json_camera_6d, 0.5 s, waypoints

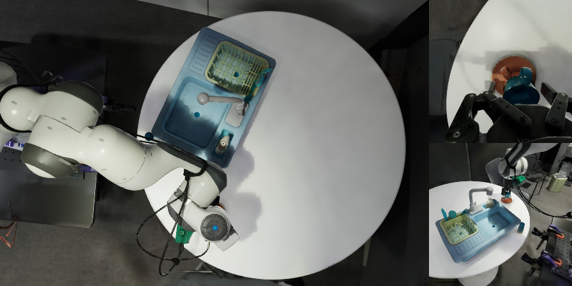R -9 236 1458, -2 7 100, 13 -99 7, 84. Camera 1516, 0 -7 -100
{"arm": {"position": [-0.009, 0.236, 1.458], "rotation": [-0.991, -0.134, -0.014, 0.133, -0.988, 0.074], "gripper": 0.084}}

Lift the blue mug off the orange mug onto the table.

{"arm": {"position": [-0.003, 0.236, 1.459], "rotation": [-0.993, -0.116, 0.008, 0.116, -0.991, 0.071], "gripper": 0.084}}
